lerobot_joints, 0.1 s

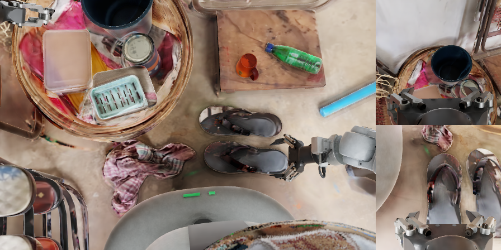R joints -15 30 -76 82 28 6 -23, 294 -220 60, 6 56 -82, 99 -11 0, 91. L joints 79 34 -39 -108 -122 34 -6, 548 326 552, 56 -15 -81, -29 -96 -2, 97. Camera 115 42 1230, 25 -1 -97, -6 -100 0
{"right_j1.pos": -14.6, "right_j2.pos": 30.5, "right_j3.pos": -75.5, "right_j4.pos": 81.7, "right_j5.pos": 27.9, "right_j6.pos": 6.3, "right_j7.pos": -22.9, "right_grip.pos": 95, "left_j1.pos": 78.6, "left_j2.pos": 33.8, "left_j3.pos": -39.1, "left_j4.pos": -107.8, "left_j5.pos": -122.3, "left_j6.pos": 33.9, "left_j7.pos": -6.4, "left_grip.pos": 100}

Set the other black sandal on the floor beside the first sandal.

{"right_j1.pos": -10.7, "right_j2.pos": 24.7, "right_j3.pos": -74.5, "right_j4.pos": 89.6, "right_j5.pos": 28.0, "right_j6.pos": 2.8, "right_j7.pos": -25.4, "right_grip.pos": 95, "left_j1.pos": 78.6, "left_j2.pos": 33.8, "left_j3.pos": -39.1, "left_j4.pos": -107.8, "left_j5.pos": -122.3, "left_j6.pos": 33.9, "left_j7.pos": -6.4, "left_grip.pos": 100}
